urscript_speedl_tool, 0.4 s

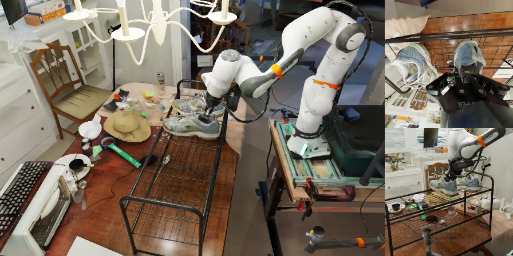R 60 760 980, -23 96 18, -30 10 -95, 12. Camera 1171, 0 64 77, 100 0 0

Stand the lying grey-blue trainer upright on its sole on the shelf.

speedl(in_tool([0.007, 0.003, 0.021, 0.01, 0.00, 0.00]), a=5)
rq_move(255)
